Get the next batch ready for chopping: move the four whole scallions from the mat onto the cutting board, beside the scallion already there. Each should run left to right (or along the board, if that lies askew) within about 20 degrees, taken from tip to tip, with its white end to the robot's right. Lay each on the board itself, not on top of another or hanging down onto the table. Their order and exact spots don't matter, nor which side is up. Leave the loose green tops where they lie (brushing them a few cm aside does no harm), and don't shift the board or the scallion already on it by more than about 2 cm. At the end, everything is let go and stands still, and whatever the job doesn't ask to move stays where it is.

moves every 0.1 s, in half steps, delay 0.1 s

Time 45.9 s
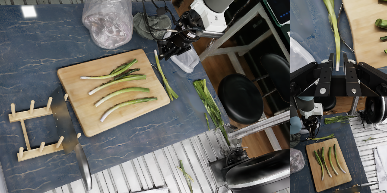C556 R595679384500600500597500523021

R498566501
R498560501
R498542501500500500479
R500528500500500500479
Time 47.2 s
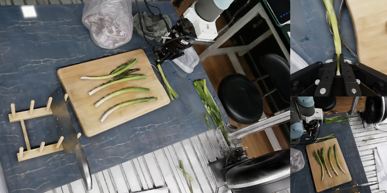C556 R596687385500600500597500523007

R484354494500466500493
R437364476500434500493
R395384461500408500493
R358420447499382498493
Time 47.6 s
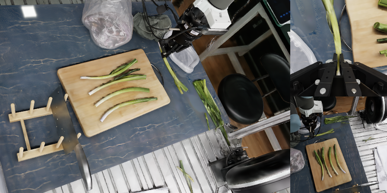C556 R593673384499600500593500536007

R335450438499364498493
R324472435499354498493
R316486438500346500493
R307492434500342500493
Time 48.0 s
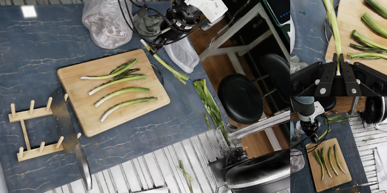C556 R576665377500600500565500576007

R296496431500336500493
R288506427500340500493
R279516425500344500493
R305542435500370500493
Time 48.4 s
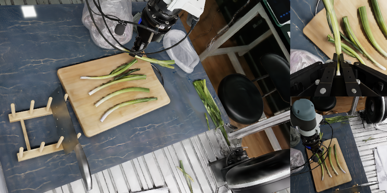C556 R557665370500600500516500599007

R332568443500396500493
R374574459500426500493
R418572475500454500493
R455552488500476500493
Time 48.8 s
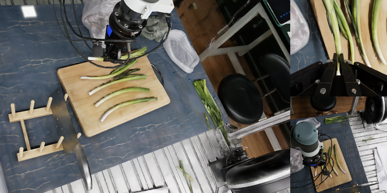C556 R538671363500600500473500596007

R478532496500488500493
R489518499
R496508499
R498504499
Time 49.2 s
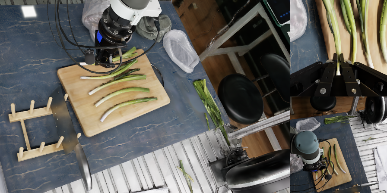C556 R534676362500600500465500594007

hold
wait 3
R500506500
R502514499
R501530498500504500493
